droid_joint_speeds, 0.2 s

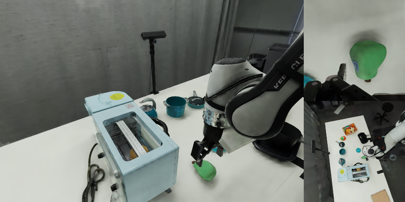R joints 21 28 -1 -131 7 158 23, 489 177 98, -3 3 -100, 15 99 3, 89. Camera 287 555 571, 70 -50 -51, -59 -81 -2

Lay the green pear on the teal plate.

[0.02, -0.01, -0.02, -0.01, 0.02, 0.01, 0.02, 0.00]
